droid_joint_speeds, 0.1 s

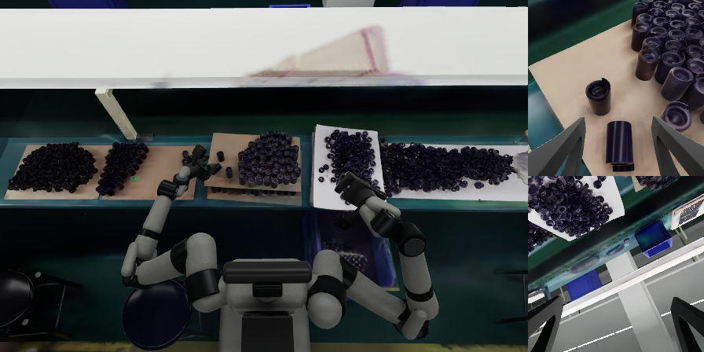R joints 42 70 126 -141 28 -38 -90, 275 -266 422, 79 -3 -61, 34 85 40, 89. L joints 3 57 5 -123 41 32 -30, 527 211 144, 65 -60 -46, -68 -74 1, 53. Camera -117 17 1197, 48 -2 -88, -2 -100 1

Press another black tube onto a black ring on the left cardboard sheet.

[0.00, 0.00, 0.00, 0.00, 0.00, 0.00, 0.00, 0.01, 0.01, 0.00, -0.02, 0.02, -0.01, -0.02, -0.01, 0.39]
